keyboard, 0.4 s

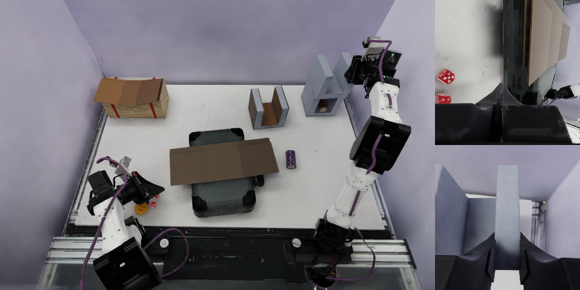R 500 723 787, -7 41 91, 100 1 7, 25. L -219 856 373, 60 47 64, 57 -82 6, 0. Camera 949, -2 84 54, 100 2 0

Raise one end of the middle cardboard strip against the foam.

R> a1 r1 x9
